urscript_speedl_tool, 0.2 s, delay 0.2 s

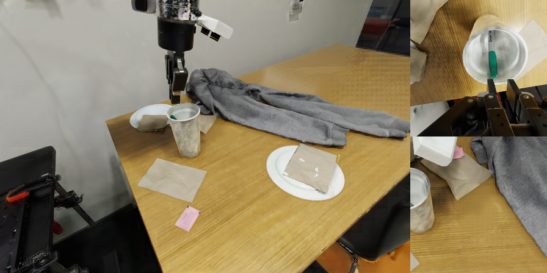R -92 226 445, -17 98 -6, 32 0 -95, 21. Camera 420, -5 63 78, 100 7 0

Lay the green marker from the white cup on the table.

speedl(in_tool([-0.001, 0.002, -0.001, 0.00, 0.00, 0.00]), a=5)
rq_move(195)
